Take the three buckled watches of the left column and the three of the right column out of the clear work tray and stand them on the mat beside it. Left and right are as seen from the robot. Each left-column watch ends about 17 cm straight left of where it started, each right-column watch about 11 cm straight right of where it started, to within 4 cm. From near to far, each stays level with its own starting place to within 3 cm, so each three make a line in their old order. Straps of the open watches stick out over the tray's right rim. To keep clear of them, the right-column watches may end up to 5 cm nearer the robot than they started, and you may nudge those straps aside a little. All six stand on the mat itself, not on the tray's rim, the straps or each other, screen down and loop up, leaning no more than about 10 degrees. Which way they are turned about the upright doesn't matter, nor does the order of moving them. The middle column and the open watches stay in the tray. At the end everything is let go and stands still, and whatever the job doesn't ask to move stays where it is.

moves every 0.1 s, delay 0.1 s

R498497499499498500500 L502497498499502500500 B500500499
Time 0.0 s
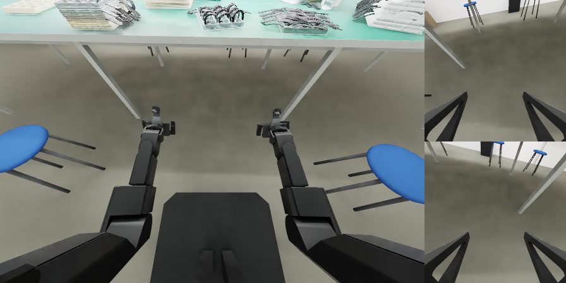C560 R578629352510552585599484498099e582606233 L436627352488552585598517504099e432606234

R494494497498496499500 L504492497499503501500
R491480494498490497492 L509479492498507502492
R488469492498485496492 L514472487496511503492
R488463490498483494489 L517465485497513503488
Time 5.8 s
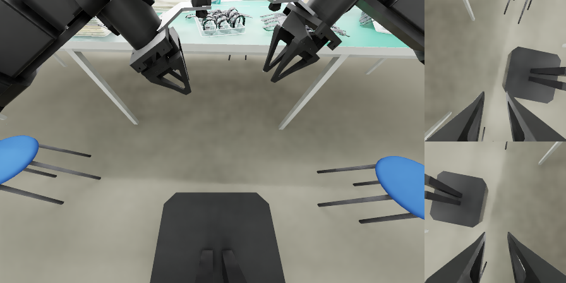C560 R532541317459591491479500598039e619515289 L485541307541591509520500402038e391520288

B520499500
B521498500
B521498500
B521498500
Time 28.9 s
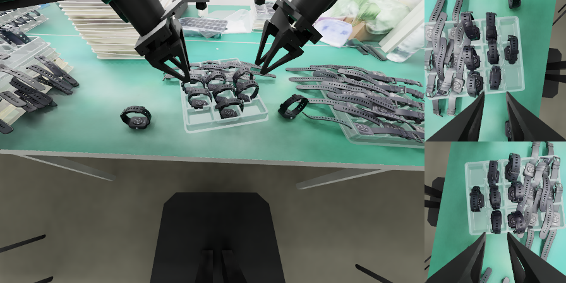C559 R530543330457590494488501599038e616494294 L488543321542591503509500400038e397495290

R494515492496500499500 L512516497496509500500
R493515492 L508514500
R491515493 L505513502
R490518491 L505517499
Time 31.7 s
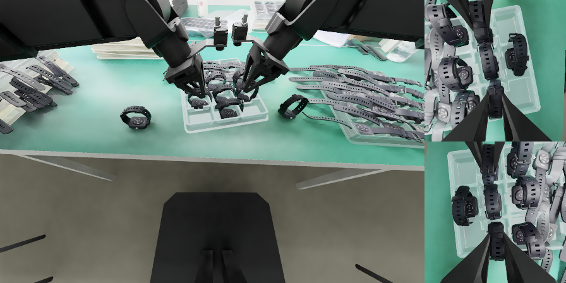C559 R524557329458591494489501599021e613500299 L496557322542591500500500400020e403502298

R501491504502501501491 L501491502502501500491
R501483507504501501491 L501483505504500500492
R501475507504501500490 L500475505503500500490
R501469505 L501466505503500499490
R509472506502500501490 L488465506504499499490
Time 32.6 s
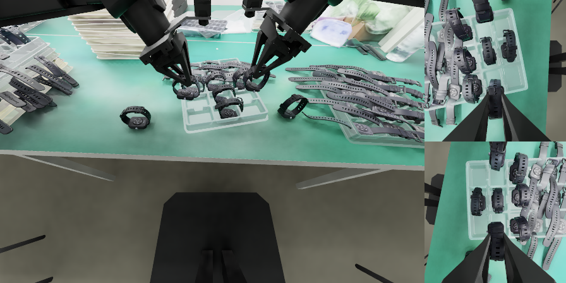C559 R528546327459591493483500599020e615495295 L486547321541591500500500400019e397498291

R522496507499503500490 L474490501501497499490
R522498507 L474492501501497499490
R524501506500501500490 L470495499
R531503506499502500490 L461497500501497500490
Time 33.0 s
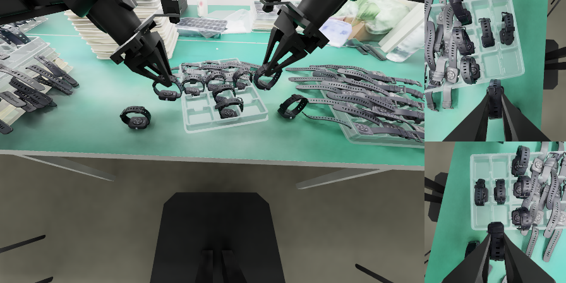C559 R535545327458590491481501598020e619495292 L475546319542591499501498400019e389499282

R524503507499503500490 L470497502500496500490
R522507505498503500490 L474502501499496499490
R522512503498501500490 L472507501
R526515504497502500490 L467510502499496500490
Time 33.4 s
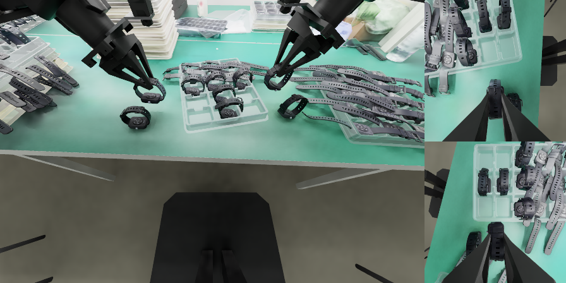C559 R542545327458590489478502598020e622496289 L464547317542591498501498400019e383500275

R521511505498504500490 L475509503498495501490
R515512506499503500490 L484512503499496501490
R513513505 L487512503
R513514506 L486514502
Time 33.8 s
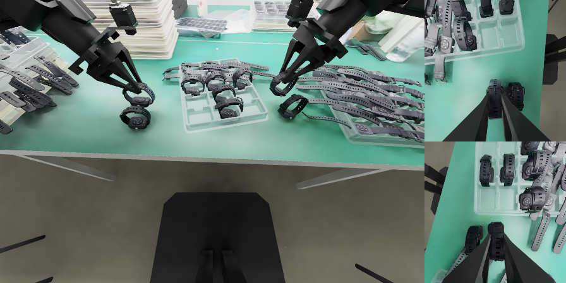C559 R547550327458590487477504597020e624499288 L457550317542591499504497400019e380502270

R512511506 L487511503500497500490
R511508506 L490509503
R508504505 L492506503
R507503507502502500490 L494505505
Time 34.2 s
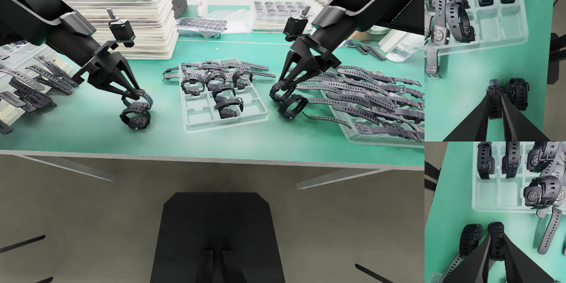C559 R549555327459590485477505597019e625502288 L454554317542591499505497400019e378504268

R507504509503502500490 L495506507502498500490
R506505509502503501490 L495508508502498500490
R506506509503503501490 L496507506502498500490
R506503508502503500490 L496504506
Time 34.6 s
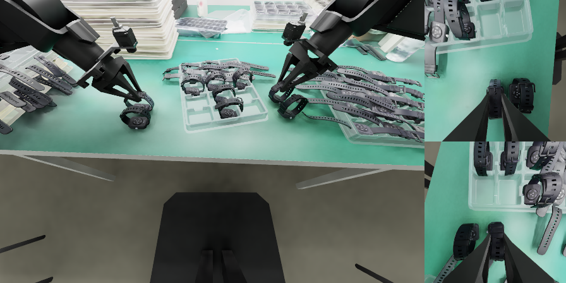C559 R549557328459590488477502597019e625503288 L454557318542591501505498400019e378505268

R506500505500503500490 L497500504
R506499505 L496500504
R506499505 L497500504
R506499505 L497499504
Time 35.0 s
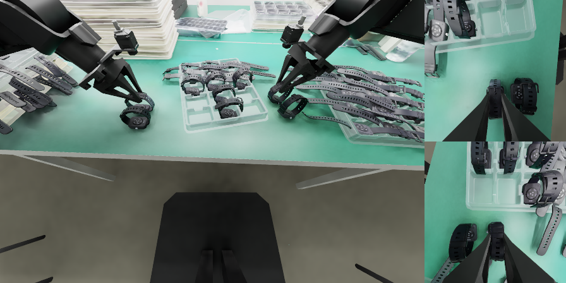C559 R549558329459590489477501597019e625504288 L453557318542591501505499400019e378505268

R506499505 L497500504
R505500504 L497499504
R504500502 L497500503
R502500501 L498499502
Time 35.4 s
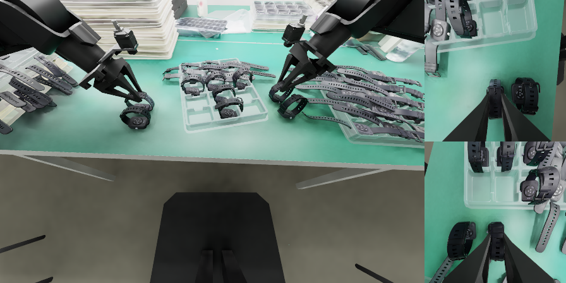C559 R550557330459590490478501598019e626504288 L453557319542591502506499400019e378506268

hold
hold
hold
R500500500501500500520 L500499500500500500521
R500499501501500500520 L500499500500500500521
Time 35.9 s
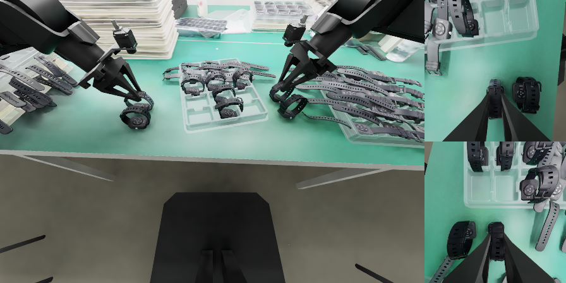C559 R551557330458590490479501598021e626504287 L453557319542591502506500400021e378506268

R500493502502500500515 L500493503502500500515
R499487505504500500500 L500486505504500500500
R498478505503499500500 L502476505503500500500
R497472503 L504468504
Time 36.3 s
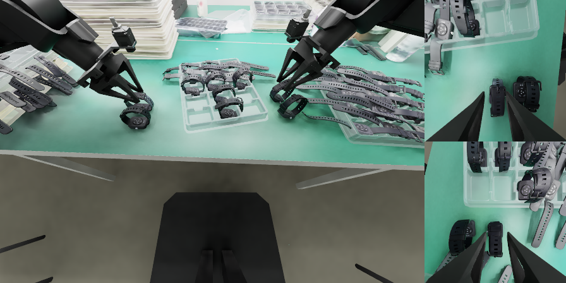C559 R551554331458591492479499598038e626503287 L452555319542591503507500400037e378505268

R489474503 L516468505503500500500
R481480502 L528472503
R473489502500496499500 L539480502501504500500
R468493503499494499500 L543485502501504500500
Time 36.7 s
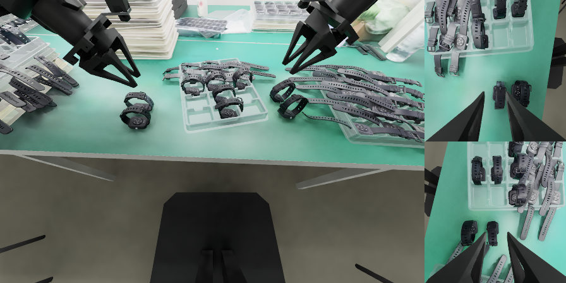C559 R548544332457590494480497598038e624497287 L457546322542591505511501401037e380501270

R473497505498495499500 L537490502500503500500
R476500512499496499500 L535493506500504500500
R476502516498496499500 L534495513
R475504517498495499500 L534497516499502500500
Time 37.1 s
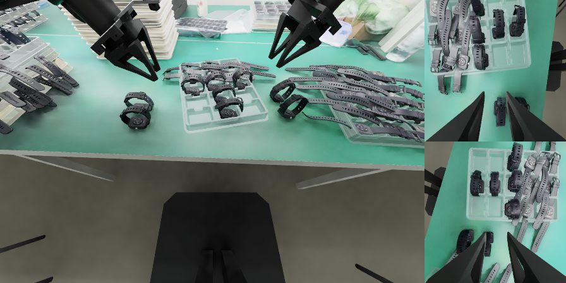C559 R539541335458590490475499597038e617495293 L470544324542591503509500400037e387499279

R481505512499496499500 L523498512
R486506511499498499500 L517499511
R488507511499497499500e481497512 L516500511e515491512
R485507510499497500500e479496513 L517501511500500500500e516491513
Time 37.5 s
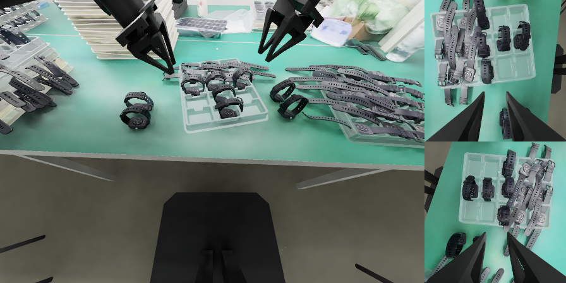C559 R534541340458590488471500596038e609494299 L478543330543590503508499400037e393497287

R487506508499498498500 L513503508
R491502507501498498500 L510498507
R491502506 L508499507
R490502505500497500500 L509499505
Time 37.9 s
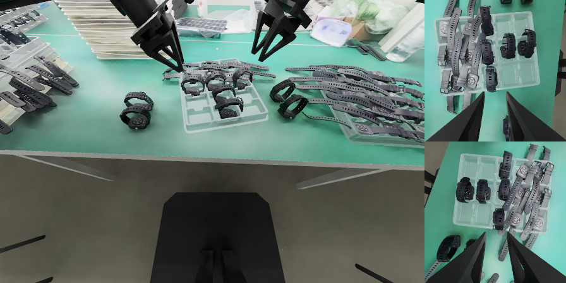C559 R531543343459590486469501595038e604493302 L482544333543590502509498400037e397496291

R490503505 L509500505
R490503505 L508501505
R490504503 L508501505
R492505501 L505501502
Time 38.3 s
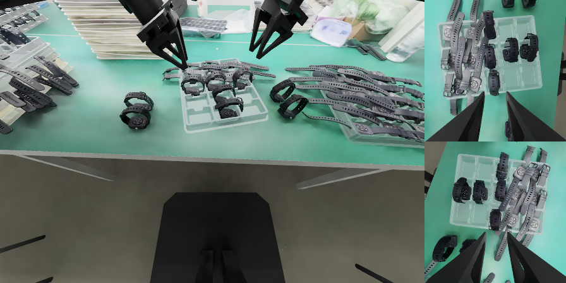C559 R530542345459590486468500595038e602493303 L484543335543590503509499400037e399496293

R493505499 L504502500
R494505498 L503502499
R494505498 L502502499
R494505498 L502502499
R494505498 L503502499
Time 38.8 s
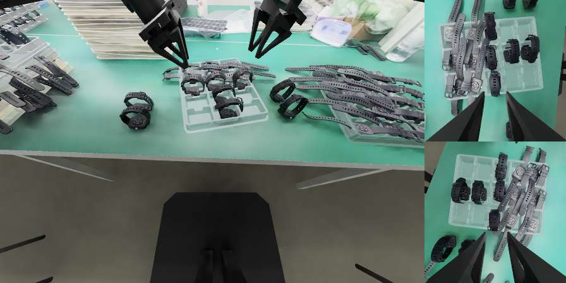C559 R529542345459590486468500595038e601493304 L485543335543590503509499400037e400496293

R495503498 L503501499
R497501499 L502500500
hold
hold
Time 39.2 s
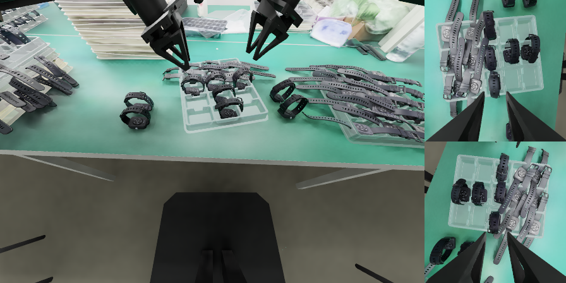C559 R528543345459590485467501594038e600493305 L486544335543590502508498400037e401495294

hold
hold
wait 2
R500504497499503500500 L499503499500499500500
R501507494498507500500 L498506498499498500500
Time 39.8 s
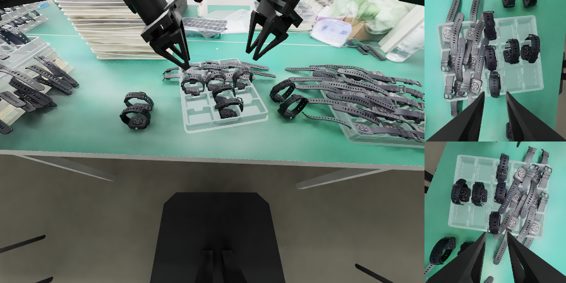C559 R528543345459590486468501595038e601493304 L486544336543590503509499400037e401495294

R502511490498508499500 L498510497
R503514488499507499500 L499513497
R501518489499504500500 L503520495497500500500
R498519489 L506524493496500500500
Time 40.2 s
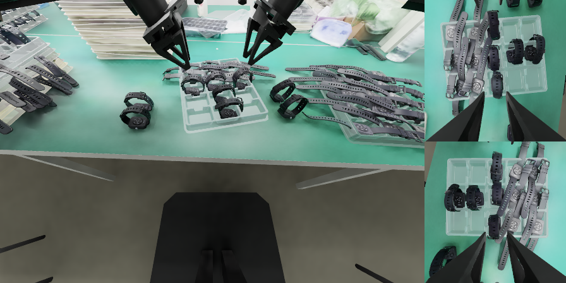C559 R526547344459590489478502598038e603494304 L486545337543590505511500401037e401495294

R497518491498500500500 L506527492496501501500
R499508494 L506519491496502501500
R498505496 L506515493497502500500
R497506497 L505515495
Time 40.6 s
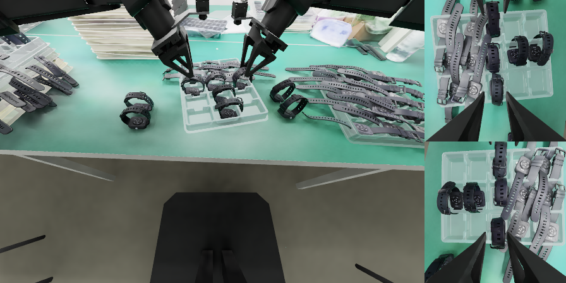C559 R525553342459590488479504598038e603498304 L487550336542591503511499401037e402497296

R497508496 L504518495
R498508496 L504517495
R498505496 L504515495
R498504498501499501500 L503514497499500500500
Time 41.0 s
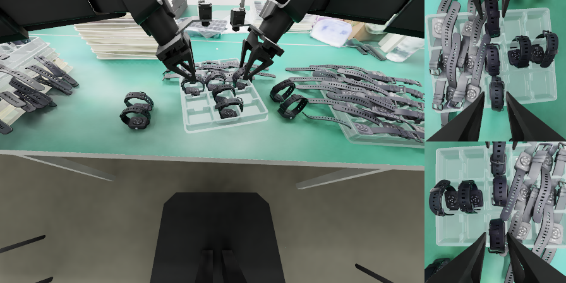C559 R524556342459590488480504598038e603500305 L489553337542591503511499401037e403499297

R497504501503499501500 L503513500501500500500
R497503501 L502512498
R498500498 L502510495
R498499498 L502509494
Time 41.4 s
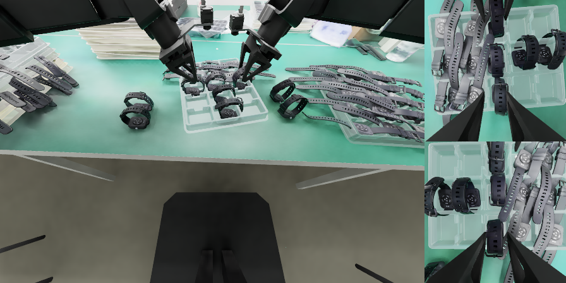C559 R524557343459591490480501598038e603501305 L489554338542591506512501401037e403499297

R498498498 L501508495
R498499498 L501509494
R498499498 L501506495
R498499498 L501505496
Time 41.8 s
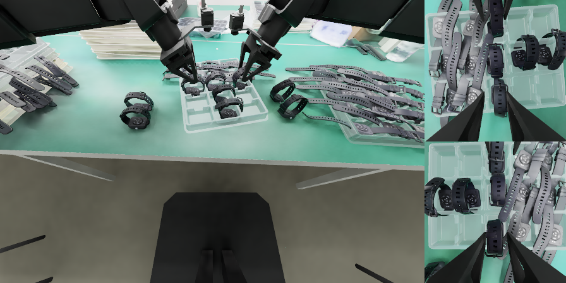C559 R524557343458590490480501598038e603501305 L489555338542590506511501401037e403500297

R499500498 L501505496
R499500498 L500505497
L500504498
L500502499
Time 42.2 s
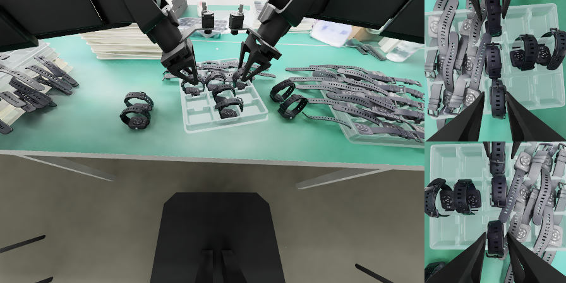C559 R524557343458590490479501598038e603501305 L490557337542591504511499401037e403501298

L500495503
L500494503
L500495503
L500496502
L500496503
L500496502
L500497502
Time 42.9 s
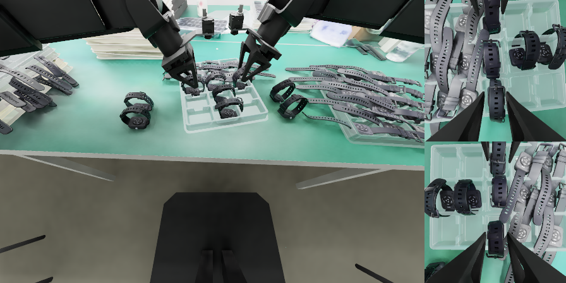C559 R524557343458590490479501598038e603501305 L489558336542591503511498401037e403502298

L500498501
hold
hold
R500500500501500500473 L500500500501500500473
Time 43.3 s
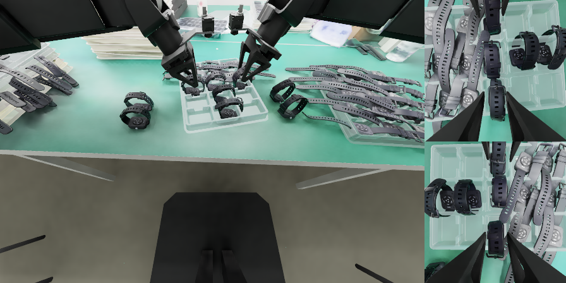C559 R524557343458590490479501598038e603501305 L489557336542591504511499401037e403501298

R500500500501500500473 L500500499501500500473
R501500500500500500485 L500499500500500500485
R501500501500500500490 L500499499500500500491
R502492505502500500491 L500491503502500500492
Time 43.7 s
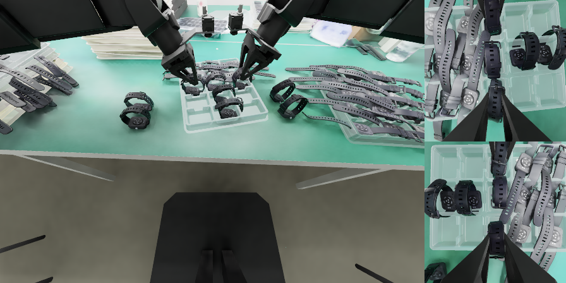C559 R523557342458590490479501598021e604501305 L490557337542591504511499401019e403501298

R501484508504501500491 L500483505504500500492
R501476507503501500490 L500475505503500499490
R500470504 L501472503
R508473505 L488475502
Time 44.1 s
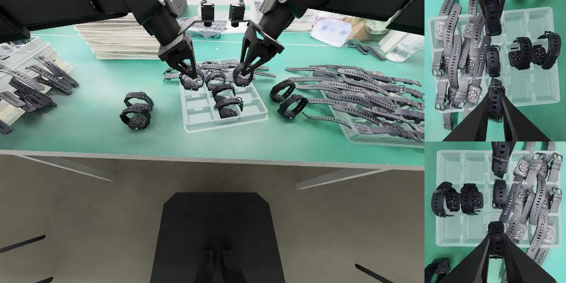C559 R523552343458590492479499598021e604498304 L489551337542591506510502401019e403498296

R516479505 L475479501501500499490
R523487505 L463487500499499499490
R528494505499503499490 L458492501498497499490
R532499503497504499490 L459496500498497499490
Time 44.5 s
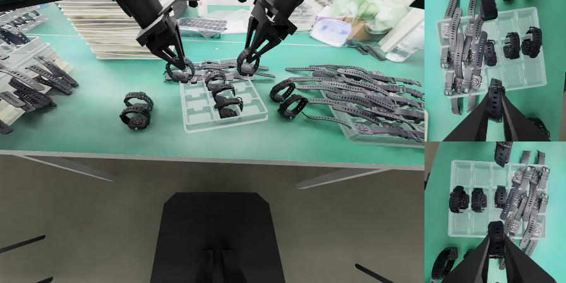C559 R526544342458590491476498597020e605494302 L481545335542591504506501400019e398496292

R523499505499503499490 L473498500
R522500505499503500490 L472501501
R525502504 L467504498498499500490
R531504504499504500490 L458506498497498500490
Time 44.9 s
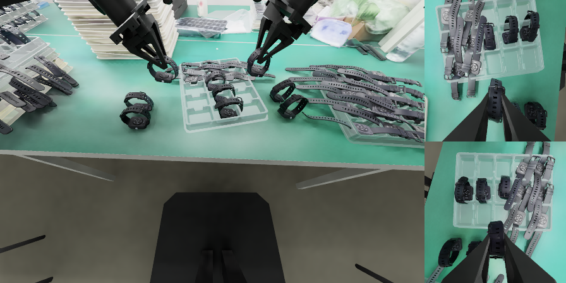C559 R533544341458590489476501597020e608494300 L470544334542591503505501400019e392497285

R525504505499504500490 L469506501498496499490
R522508504498503499490 L473511500497497499490
R521512502 L471516497497499500490
R524515502498503500490 L467518498496497500490
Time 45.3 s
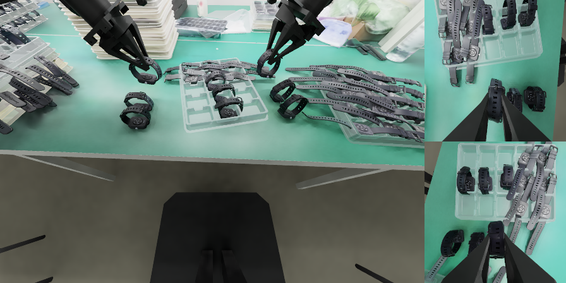C559 R540545341458590488476502597020e612495297 L459544333542591502505500400019e387498279

R521512503498504500490 L473518499496496500490
R515511504499503500490 L482521500496497500490
R512512504 L486521499
R512515504 L486522499497498500490
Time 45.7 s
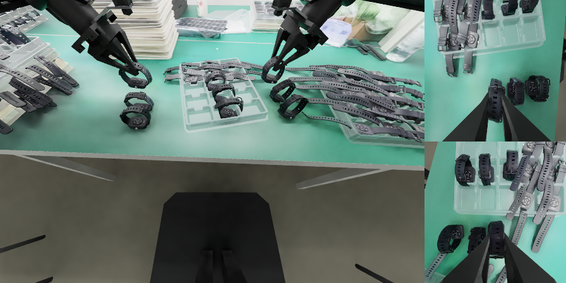C559 R544550341459590487477503597020e614497296 L452548332542591501505499400019e384500276

R512511504500503500490 L486519499498498500490
R510506505500503501490 L489516499e497504497
R508503504 L492513499e499502498
R508504505501503500490 L492512501
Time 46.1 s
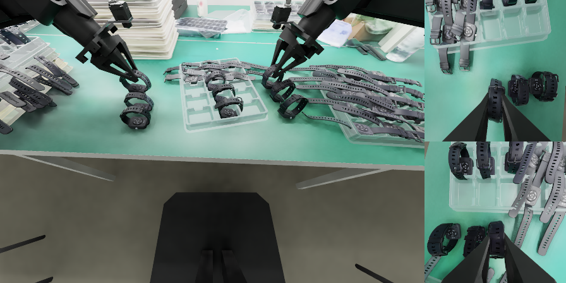C559 R546554341459590486477504597020e615500297 L449552332543590500505498400019e383502275

R507505507502503500490 L493510504500498501490
R506506507502502501490 L494512505501498501490
R506507507502502501490 L496511504501498500490
R506504506 L497510501
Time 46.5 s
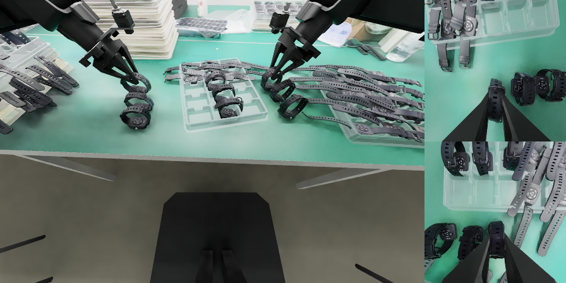C559 R546557342459590488477502597020e616502297 L448554333542591503506500400019e383502276

R506501504 L497508499
R507499504 L497506499
R507500504 L497506499
R507500504 L497506499
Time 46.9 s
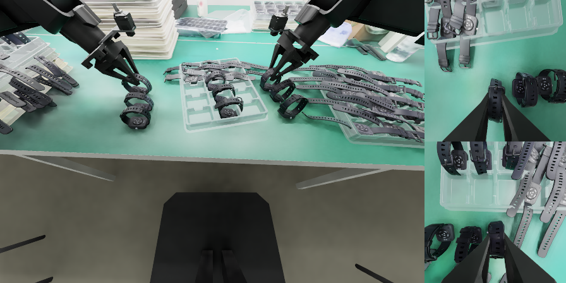C559 R546557342458590489477501597020e616503297 L448555333542591503506501400019e383502276

R507500504 L497505500
R506500503 L498503500
R503500502 L499502501
hold
